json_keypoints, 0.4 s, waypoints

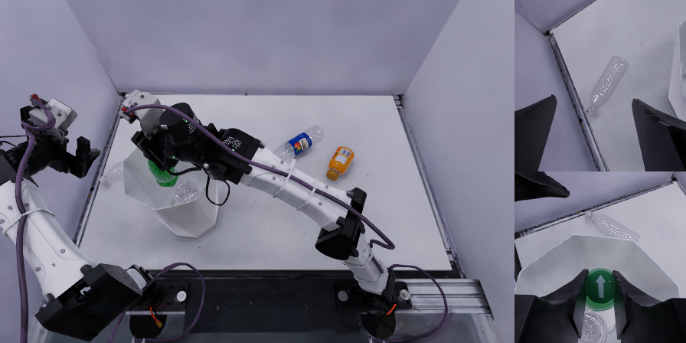R 262 248 335, 42 84 -35, 90 -43 4, 28. L 283 415 335, 87 -27 -40, -41 -86 -31, 84. Camera -110 10 854, 51 0 -86, 0 -100 0
{"right": {"points": [211.9, 147.2, 376.8, 240.7, 258.1, 333.6, 283.9, 237.3, 335.6]}, "left": {"points": [177.8, 447.1, 383.4, 261.3, 369.9, 318.7, 303.9, 459.4, 351.0]}}

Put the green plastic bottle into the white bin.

{"right": {"points": [233.4, 174.6, 290.4, 257.7, 276.9, 229.0, 295.4, 259.6, 229.0]}}
